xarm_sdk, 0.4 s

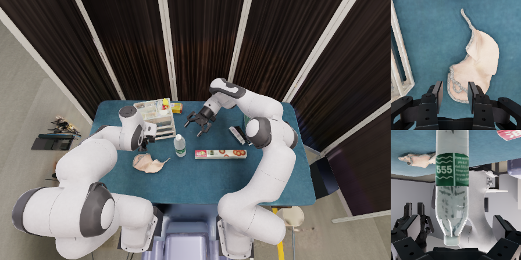R 457 6 166, -76 59 -26, -61 -79 0, 85. L 349 249 171, 0 0 -100, -100 -6 0, 31. Camera -100 -48 1187, 48 3 -87, 6 -100 0
right.set_servo_cartesian([457.1, 6.0, 166.5, 179.5, 75.0, -38.2])
right.set_gripper_position(850)
left.set_servo_cartesian([349.4, 248.9, 170.8, 179.9, -0.2, -86.8])
left.set_gripper_position(309)

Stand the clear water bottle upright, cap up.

right.set_servo_cartesian([458.0, 5.0, 167.7, 180.0, 74.9, -37.7])
right.set_gripper_position(847)
left.set_servo_cartesian([349.4, 248.9, 170.8, 179.8, -0.2, -86.8])
